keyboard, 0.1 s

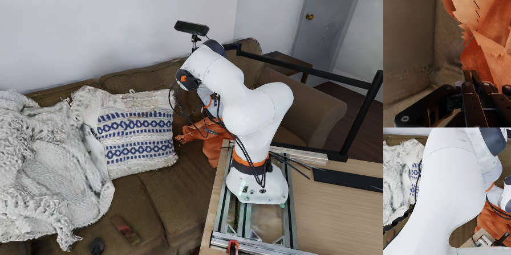R 355 831 1297, 55 71 44, -54 70 -47, 5. Camera 1041, 0 59 80, 100 0 0

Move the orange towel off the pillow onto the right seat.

> d23 r3 w12 i2 e1 x5
